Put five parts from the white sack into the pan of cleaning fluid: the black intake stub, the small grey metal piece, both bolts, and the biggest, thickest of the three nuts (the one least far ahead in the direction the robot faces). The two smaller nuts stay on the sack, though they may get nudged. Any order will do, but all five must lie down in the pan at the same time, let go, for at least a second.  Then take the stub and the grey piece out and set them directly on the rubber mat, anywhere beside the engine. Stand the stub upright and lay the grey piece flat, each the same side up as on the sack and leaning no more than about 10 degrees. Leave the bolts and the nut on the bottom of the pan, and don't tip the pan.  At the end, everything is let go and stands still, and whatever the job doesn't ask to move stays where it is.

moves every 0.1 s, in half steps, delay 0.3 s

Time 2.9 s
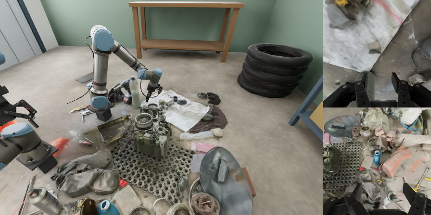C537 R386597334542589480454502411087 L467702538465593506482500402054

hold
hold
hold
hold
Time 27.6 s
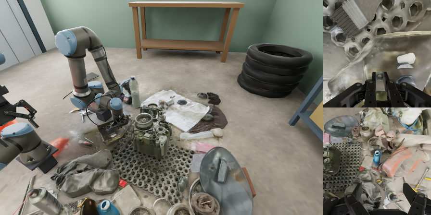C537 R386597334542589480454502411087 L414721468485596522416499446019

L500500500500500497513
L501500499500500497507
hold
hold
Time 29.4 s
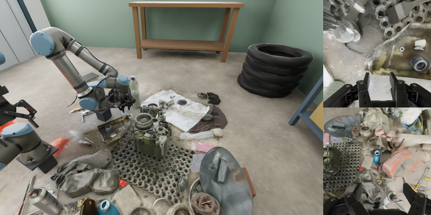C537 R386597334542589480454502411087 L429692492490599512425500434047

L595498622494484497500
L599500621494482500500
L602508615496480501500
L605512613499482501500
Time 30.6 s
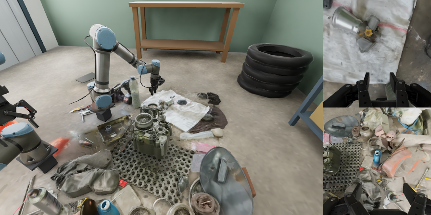C537 R386597334542589480454502411087 L484694556490600501450496414047

L608530607496480501500
L605538604496480501500
L594562593497480500500
L583580581499482501500
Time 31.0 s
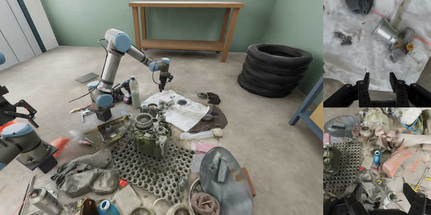C537 R386597334542589480454502411087 L504698576489599498461494408047

L551586551499486501500
L527576527497490503500
L503544506
L503518503
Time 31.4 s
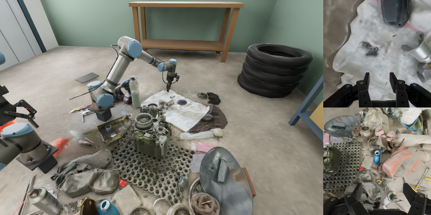C537 R386597334542589480454502411087 L521709592489599495472492404047

hold
hold
hold
L513522496
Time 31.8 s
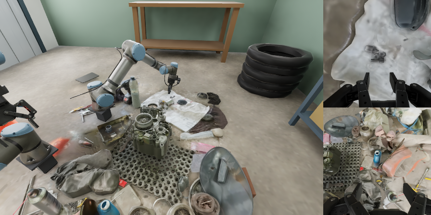C537 R386597334542589480454502411087 L523717594488599494475491404047

L527544493
L530562493
L518560496500502500500
L506546497
L501534499
L501516499500500500460
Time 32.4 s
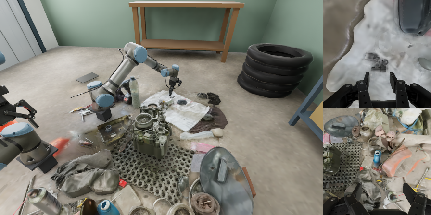C537 R386597334542589480454502411087 L527724593488599494475491404047

L500510500500500500460
L500502500500500500460
L500502500500500500463
L499502499500500500463
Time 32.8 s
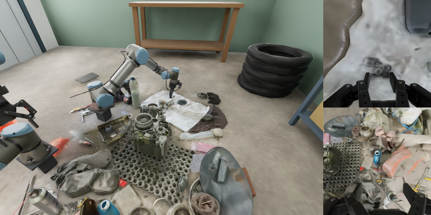C537 R386597334542589480454502411087 L527729593488599494475491404042

L499502499500500500463
L499478499
L497452497
L487410487
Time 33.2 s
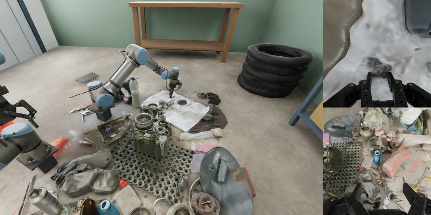C537 R386597334542589480454502411087 L527729593488599494475491404037

L479386479
L452378454501506499490
L434386439501510499490
L409416416503516497490
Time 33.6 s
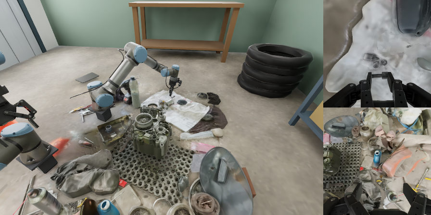C537 R386597334542589480454502411087 L526720592488599494475491404037

L400438410504518499490
L389462399504522499490
L389470399504522499490
L389478396503522497490
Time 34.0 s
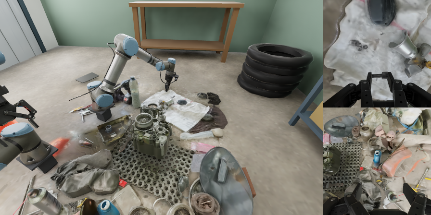C537 R386597334542589480454502411087 L513701580489599495468492405037

L389478396503520497490
L388478397503520497490
L388478397504520499490
L388478397504522499490
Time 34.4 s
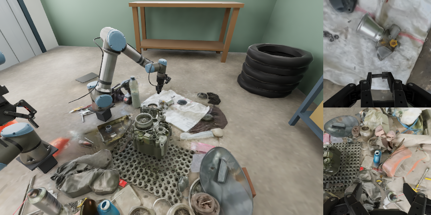C537 R386597334542589480454502411087 L492696562489599499456494411037

L388478397504522499490
L386480396503520497490
L389482396503520497490
L391490392503520497490
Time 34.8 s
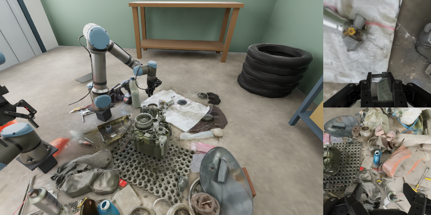C537 R386597334542589480454502411087 L472692543490600502444497417037

L393494392504522499490
L395502387507520504490
L398506387511520509490
L399516383515520513490
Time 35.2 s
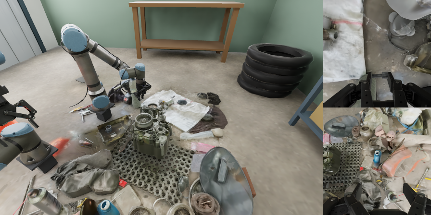C537 R386597334542589480454502411087 L451690523493600505434499425037

L402520383517520511490
L405530383515520513490
L405536383514520511490
L412562393513518510490
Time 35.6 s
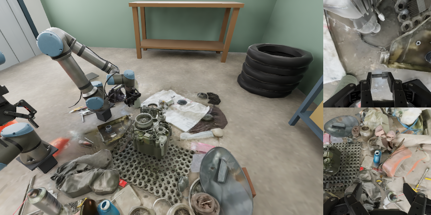C537 R386597334542589480454502411087 L433691502488598514425500434037

L420582402511516509490
L444606432506508506490
L461614452
L482600481
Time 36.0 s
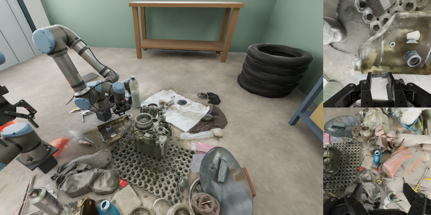C537 R386597334542589480454502411087 L417700482484596524417501444037

L489580491
L497552500
L496542501
L499520501500500500514
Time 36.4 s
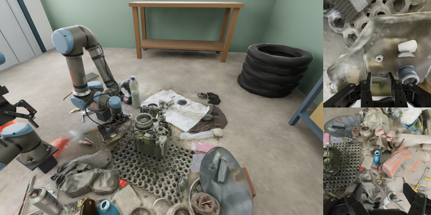C537 R386597334542589480454502411087 L410718474483595526416500446037

L499510501500500500509
L500500500500500500509
L500500500500500500506
hold
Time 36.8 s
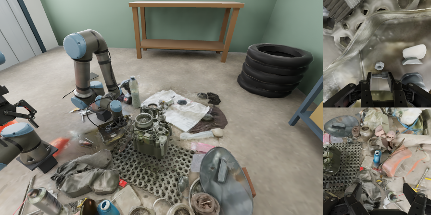C537 R386597334542589480454502411087 L410725474483595526416500446039

hold
hold
L501468501499498499500
L501438501497494497500
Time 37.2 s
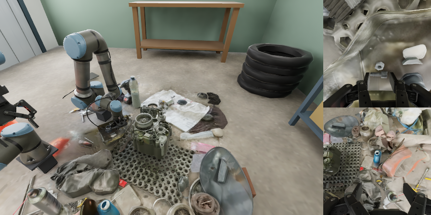C537 R386597334542589480454502411087 L410725474483595526416500446046

L514396514493490493500
L522378528493488493500
L546376556490488490500
L560390573490488493500
L577422595489488491500
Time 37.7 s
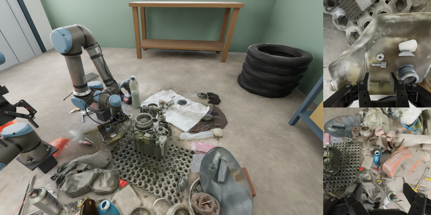C537 R386597334542589480454502411087 L411713475484596523418500442047

L584442605490486493500
L590466614492486491500
L592472614492486491500
L598482614492488491500
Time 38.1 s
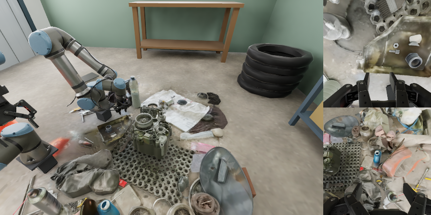C537 R386597334542589480454502411087 L422694489487598516423500436047

L600488613490488493500
L601494611493490493500
L602498610493492493500
L605504607496492493500
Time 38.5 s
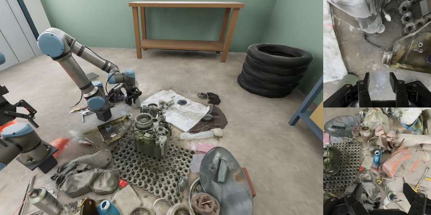C537 R386597334542589480454502411087 L439690510491599509429500430047

L607508606496492493500
L609514603497492494500
L611516604497494494500
L611518601497494494500
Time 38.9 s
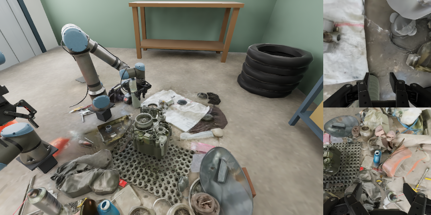C537 R386597334542589480454502411087 L458690530495600505433500426047

L608518601497494494500
L610518600497494494500
L611518601497494494500
L610518600497494494500
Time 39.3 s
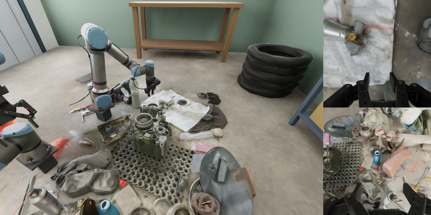C537 R386597334542589480454502411087 L478693548499600503436501423047

L611518601497492494500
L610520600497492494500
L608520601496492493500
L607528600496494493500
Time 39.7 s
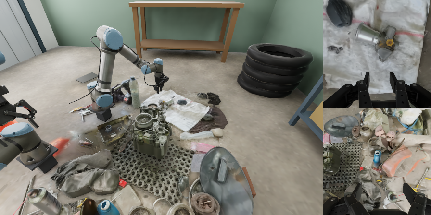C537 R386597334542589480454502411087 L498696567502600501439502420047

L605536598497494494500
L594560584496494496500
L581578574496494496500
L548582546496494496500
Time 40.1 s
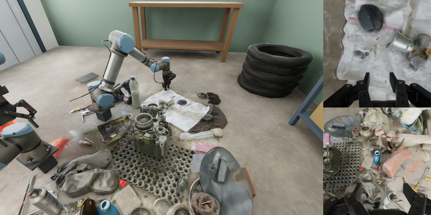C537 R386597334542589480454502411087 L518700585507600499443503418047

L527572524
L506542506
L503520503
hold
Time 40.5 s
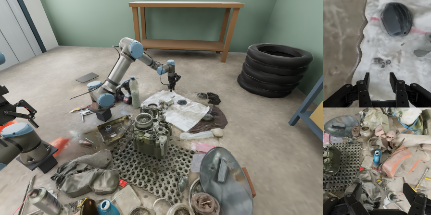C537 R386597334542589480454502411087 L531712597509600498446503416047

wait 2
L513522493500498500500
L523546486500496500500
L524562485
L517560489
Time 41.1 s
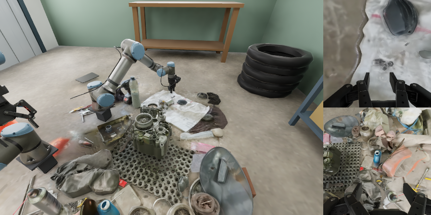C537 R386597334542589480454502411087 L532716597510600497447503415047

L507544496
L503532497
L500514500500498500460
L500508500500498500460
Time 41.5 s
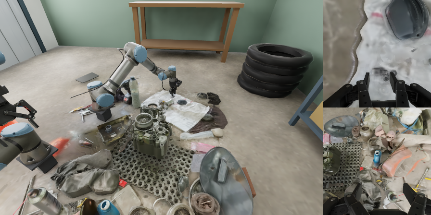C537 R386597334542589480454502411087 L535726595510600497448503415047

L500504500500498500460
L499504499500500500463
L499504499500500500463
L499504499500500500463
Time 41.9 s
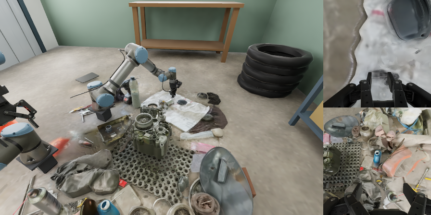C537 R386597334542589480454502411087 L536729595510599498449503414037

L499504499
L499504499
L499504499
L499504499
L497478497
L496452496
L485408487
L475386477
L445380453501502501490
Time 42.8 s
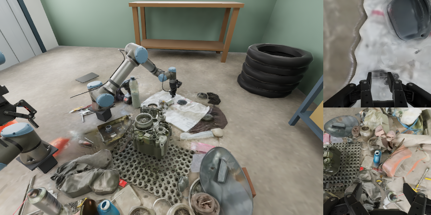C537 R386597334542589480454502411087 L535727595510599498449503414037

L426392436503506503490
L402420414503508506490
L392442407503508506490
L382468397504508507490
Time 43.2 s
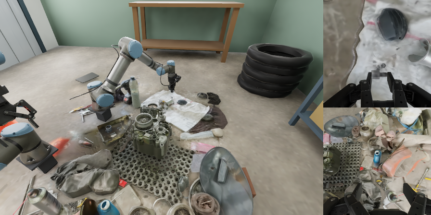C537 R386597334542589480454502411087 L529708590509600498448503414037

L383474399504510507490
L382480397504510507490
L382478400504510507490
L381480399504508507490
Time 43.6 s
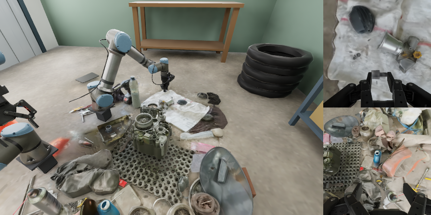C537 R386597334542589480454502411087 L509698573505600500444503417037

L381478399504508507490
L382480397503508506490
L382480397503510506490
L382482397504510507490
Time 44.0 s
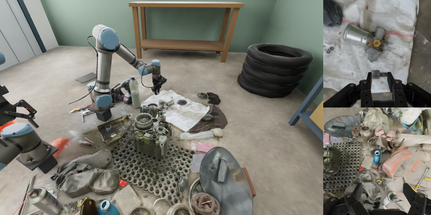C537 R386597334542589480454502411087 L487694554501600502439502421037

L379482397504510507490
L382486397504508507490
L382492397503508506490
L383500396508512509490
